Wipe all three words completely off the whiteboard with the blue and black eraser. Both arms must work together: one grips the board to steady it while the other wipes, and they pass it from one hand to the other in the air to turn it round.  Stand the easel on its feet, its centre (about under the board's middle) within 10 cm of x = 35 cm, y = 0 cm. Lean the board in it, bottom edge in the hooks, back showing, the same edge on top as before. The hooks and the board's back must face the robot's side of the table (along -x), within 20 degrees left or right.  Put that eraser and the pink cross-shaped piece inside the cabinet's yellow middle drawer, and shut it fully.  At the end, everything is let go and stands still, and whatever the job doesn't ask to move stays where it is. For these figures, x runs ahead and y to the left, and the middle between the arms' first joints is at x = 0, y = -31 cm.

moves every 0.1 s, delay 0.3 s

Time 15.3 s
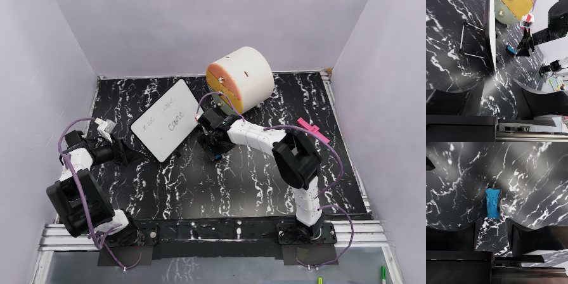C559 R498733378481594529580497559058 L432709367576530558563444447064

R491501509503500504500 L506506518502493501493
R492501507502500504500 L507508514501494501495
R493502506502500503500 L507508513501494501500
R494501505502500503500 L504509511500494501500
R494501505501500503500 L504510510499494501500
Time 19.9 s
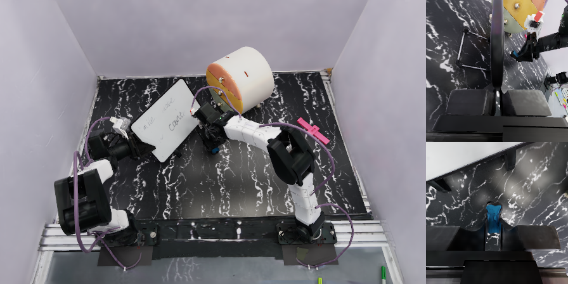C559 R491727387470588537578500562021 L439714376571527565567445450005

R477455527517494516490
R478451527519494518490
R479446527521493519490
R478439529523492522490
R480437530525491523490
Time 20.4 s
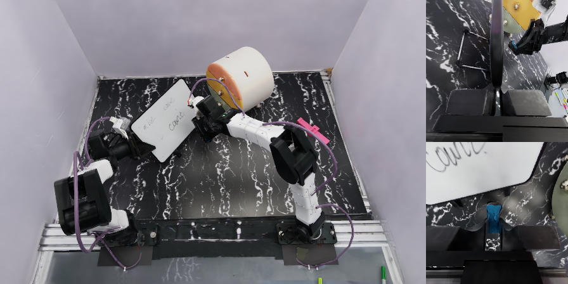C559 R484721396457578546575502567021 L439714376571527565567445450005

R479438530525491523490
R478441529525491522490
R481451520520492517490
R480457519519493516490
R480466518517493514490
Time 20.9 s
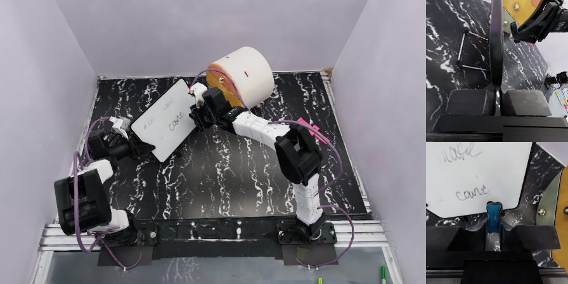C559 R478707407439555557569502572021 L439714376571527565567445450005

R481471519516494513490
R483479518513495511490
R485483516511496510490
R485480514511496509490
R485475514511496509490
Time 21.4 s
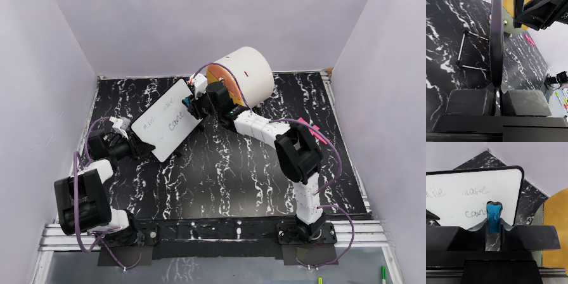C559 R472698413429536560564500577021 L439714376571527565567445450005

R486473513511496509490
R488474513511497508490
R489477512510497508490
R489478512510498508490
R490479510509498507490
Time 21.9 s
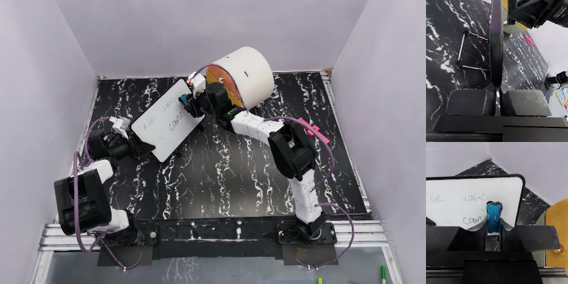C559 R468698417425529559562499578020 L439714376571527565567445450005

R493480508508498506490
R495479506507498505490
R495479505506499504490
R496480505506499504490
R496481505506499504490
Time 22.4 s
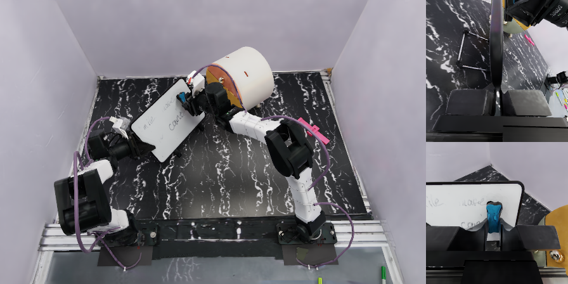C559 R466697419423524559561499579020 L439714376571527565567445450005

R497485503505499503490
R498491502503499502490
R499495501
hold
hold
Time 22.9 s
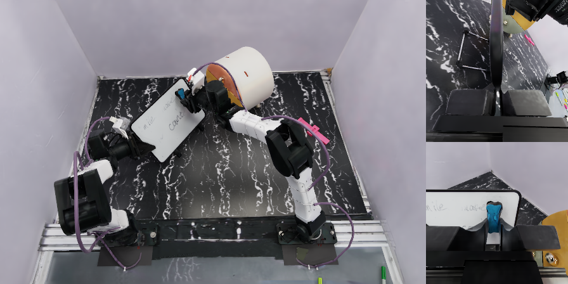C559 R465693420422519560560497580020 L439714376571527565567445450005

R500502500
R500502500
R500502500
R500502500
R501502500
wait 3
R492503506500500501490
R485504514500499502490
R482506514
R483509508
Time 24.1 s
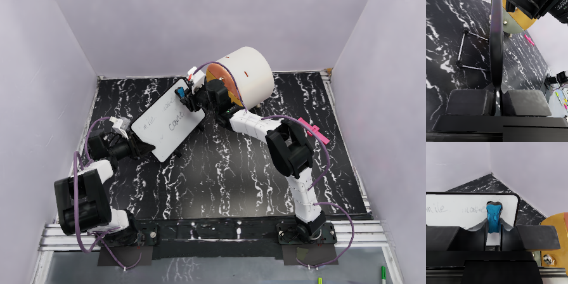C559 R464692421422518560560496580020 L439714376571527565567445450005

R490508501
R493502497
R495503496
R495503496
R488504486
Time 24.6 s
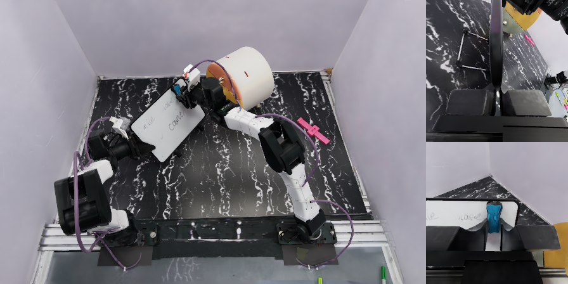C559 R461693425421516560560496580020 L439714376571527565567445450005

R480504477
R475505470
R470506461
R470506457
R473506456
R476505457497500500490
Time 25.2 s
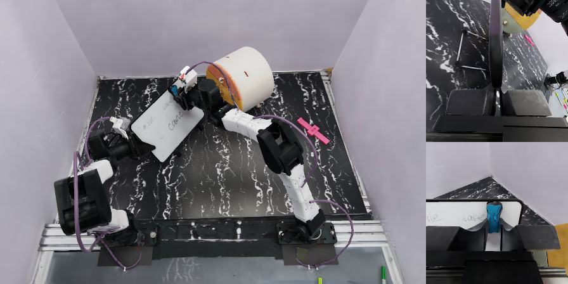C559 R454694420422516560560495580020 L439714376571527565567445450005

R476503454496499500490
R474503452496499500490
R474504451496498500490 L502499500
R475505451496498500490 L502499500
R476505451496498500490 L502499500
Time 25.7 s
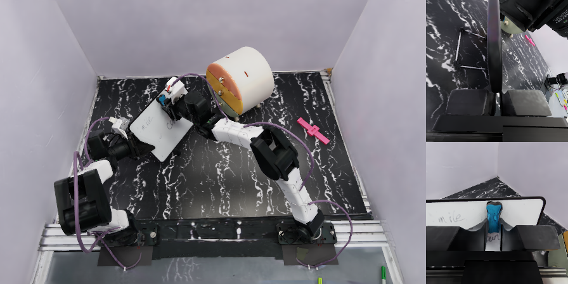C559 R446694410422515561561494579020 L439714376570528566567445451005

R476505451496499500490 L502499499
R476505450496499500490 L503499499
R477506451496499500490 L503498499
R477506452495498500490 L503498499
R492507472495498500490 L503498499
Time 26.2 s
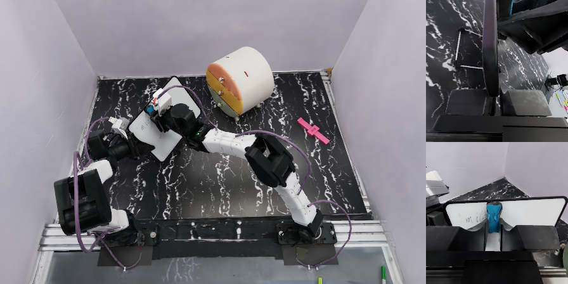C559 R437694398422515561561493579020 L438714376570528566568445452005

R508509493495498500490 L503498499
R523515509496499500490 L502499499
R532521514496499499490 L502498500
R539530514496501498490 L501498500
R541538512496502497490 L500498500
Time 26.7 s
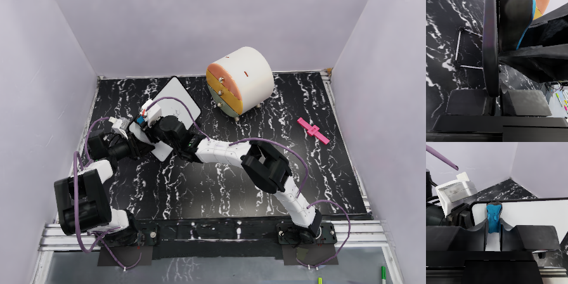C559 R431694388420514558558494581020 L439714376570528566568445451005

R540542507497502498490
R538541503497501498490
R537534508497501498490
R537528516497501498490
R537519525497501497490
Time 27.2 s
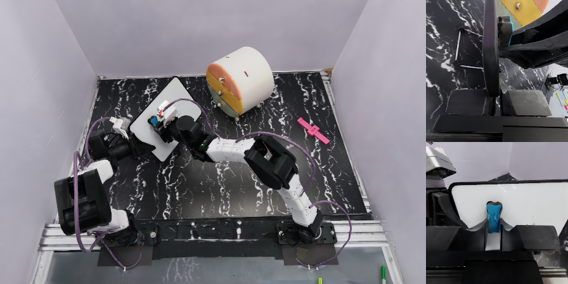C559 R444705393420514558558496581020 L439714376570528565568445451005

R537514530497501497490
R537510533498502498490
R534510532498501498490
R531510530498500497490
R528509529499499497490 L498499502
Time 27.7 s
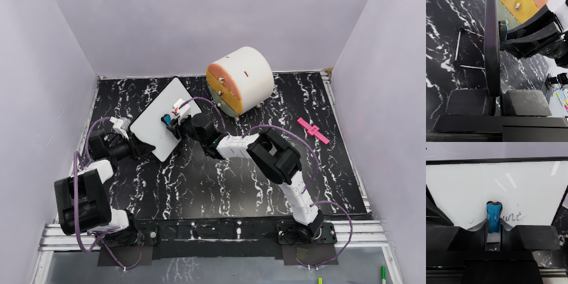C559 R456708405421514559560498580020 L439714376571528565567445450005

R527508529499499497490 L497500503
R528506529499499497490 L497500503
R530500515499498498490 L497500503
R529495501499498498490 L497501503
R526492490499498498490 L497501503
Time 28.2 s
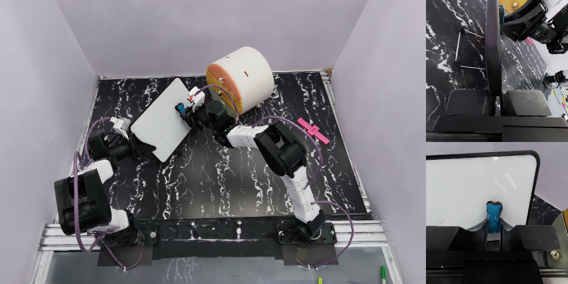C559 R466708416422515560561498579020 L440714375572527564565444449005

R519490484499498498490 L496502504501498502496
R517482484 L496502504501498502496
R516478487 L496502504501497502496
R518483487 L497502504501498502496
R517487488 L497501504501498502496
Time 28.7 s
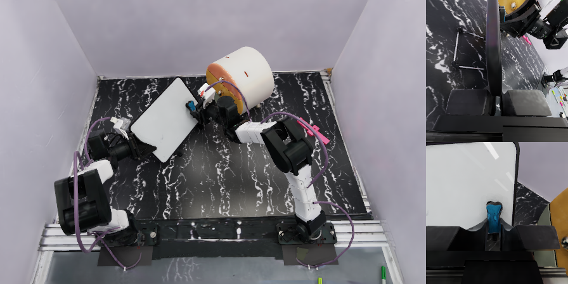C559 R474708418421517559560498580020 L440713375573526563564443449005

R516489488 L497501503501498502496
R514490488 L497501503501498502496
R514489489 L497501503501498502496
R515489489 L498501502
R513490490 L498501502
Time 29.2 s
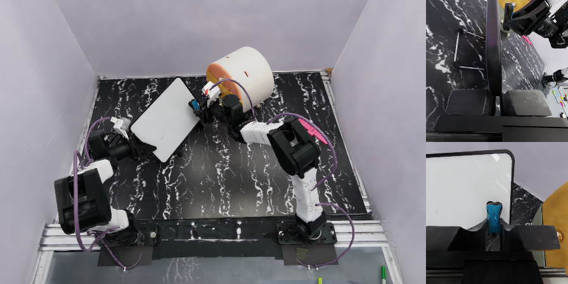C559 R478705416421517559560498580020 L440713375573526563564443449005

R511493491
R508494492
R507495491
R507495491
R507496492
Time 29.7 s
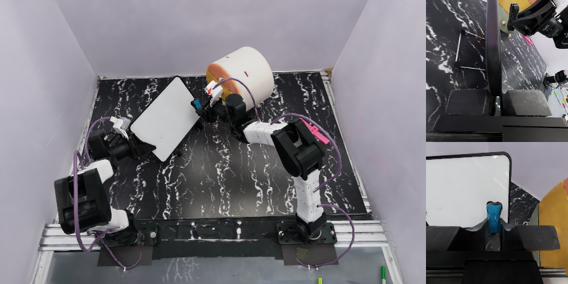C559 R480704415421516559560498580020 L440714376572526564566445449005

R506494493
R503495497
R502499499
R501503500
R501505500
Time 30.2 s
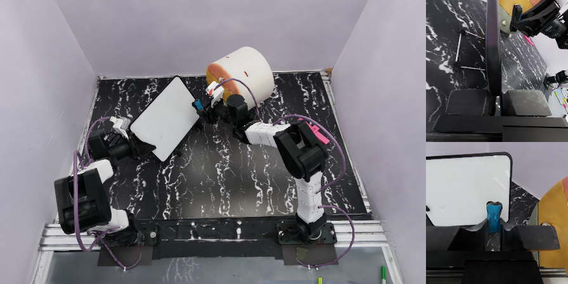C559 R481702413421516559559498580020 L440714376572526564566445449005

R500504500
R500503500
R500502500
R499502500
R499502500
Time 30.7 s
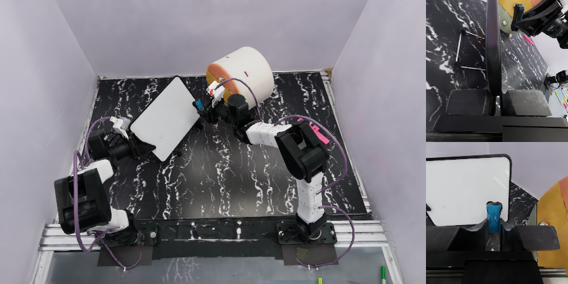C559 R481702413421517559560498580020 L439714376572526564566445449005

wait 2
R502507491496501497490 L501500499499500500540
R505512483492503493490 L501500499499500500540
R513518472487506488490 L501500499499500500540
R518515467485508485490 L500500499499500500516
R525513466484508484490 L495490504497500501512
R532516470483508483490 L490479509494501503505
R530519478486507486490 L490477510495501503500
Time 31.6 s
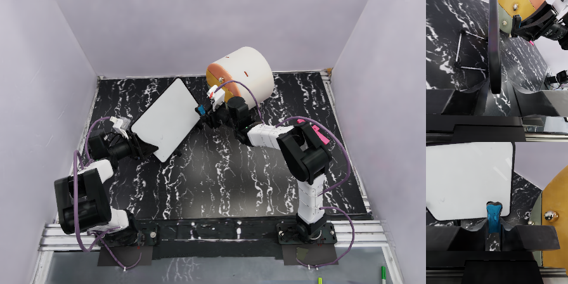C559 R485708407425530559562501579020 L439714376572526564566445449052

R534525480485507485490 L487473511493502504500
R539527480484508485490 L486478506489502504500
R536522484486507486490 L488482504487501503500
R538519482486508486490 L489483508486502504500
R538518480485507485490 L492488507482503504500
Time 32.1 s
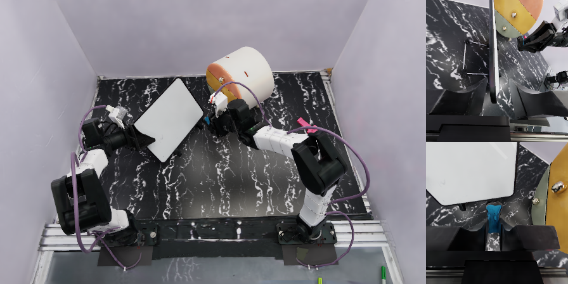C559 R494713397435552556567504575020 L436703382572530562568449447056

R532516481487506487490 L493492505483502503500
R534517477486507486490 L502496509483504504500
R535517474486507485490 L512504510481506505500
R529514478488506487490 L514507510483506504500
R531514474487506486490 L516510512483506505500
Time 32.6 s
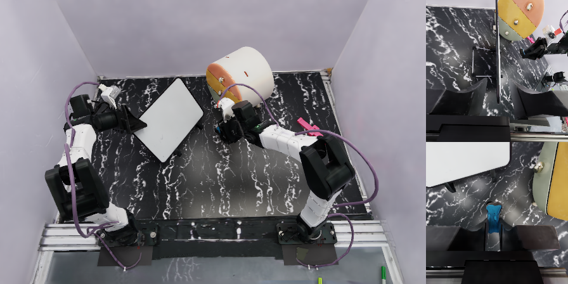C559 R506719391448569550572505569020 L430693389571540558570450450056

R534515470486507484490 L517513510483505505500
R530512473488507486490 L515510510486504505500
R532512470488507485490 L518511512487505505500
R533515467487506485490 L517512511486505505500
R528515470488506487490 L513509510488504505500
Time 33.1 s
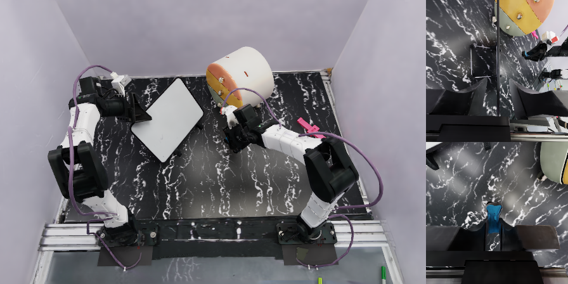C559 R516724382462583541576503565020 L437693397572552546569448450056

R521523476491505490490 L509508504490502503500
R513530485494504494490 L504508494491500502500
R508529491497503496490 L501505493493500501500
R503524498499503498490 L501504495495500500500
R498515502 L501503496496500500500
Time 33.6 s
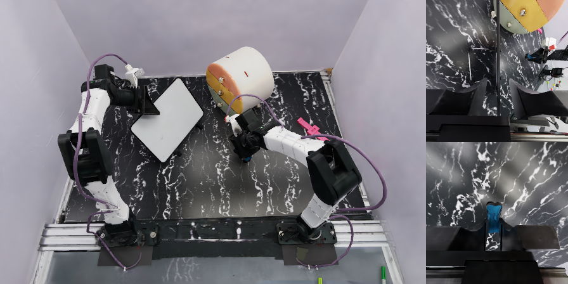C559 R525730373474591532579501562020 L441695402572559537569447451056

R498511503 L501503497496500500500
R499508501 L501503497496500500500
R500508500499502498490 L501502499
R501509499498502498535 L501502499498500500460
R501509499498502497535 L501501499499500500460
